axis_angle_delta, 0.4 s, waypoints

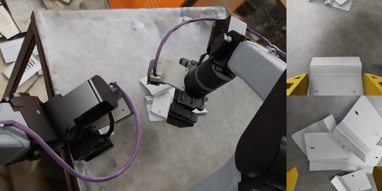R 281 -443 46, 10 -3 -99, 91 -39 10, 86. L 223 -243 54, 24 -66 -71, -94 -35 1, 59. Camera -5 1 714, 36 -45 -82, -18 -89 41

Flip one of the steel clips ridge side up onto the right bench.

right position: 0.4 -0.1 0.0; rotation: -0.73 -0.12 -0.68 1.1; gripper: 8.7
left position: -0.2 0.7 -1.1; rotation: 0.97 0.26 -0.01 2.6; gripper: 5.3
